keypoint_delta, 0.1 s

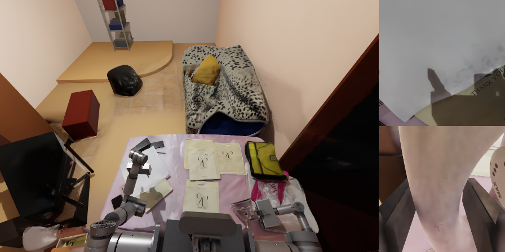R 369 1131 260, -94 34 -10, -10 2 99, 28. L -353 1134 538, -2 100 1, 100 2 -4, 80. Camera 1238, 0 74 68, 100 0 0

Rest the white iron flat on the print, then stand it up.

R500502500497500528503499472 L500500500500500500500500500
